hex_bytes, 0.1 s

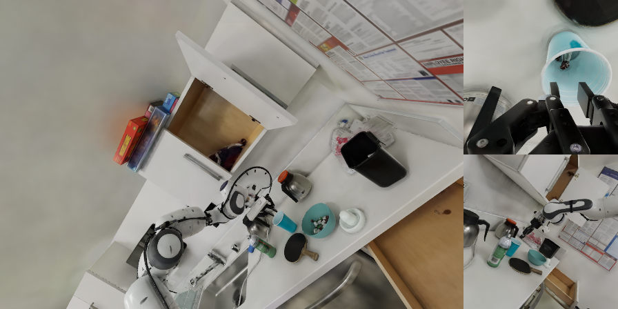R -262 472 988, 2 97 24, -100 1 5, 26. Camera 637, -13 9 99, 57 82 0

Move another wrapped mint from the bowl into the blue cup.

89D7A47F87E083C775B69
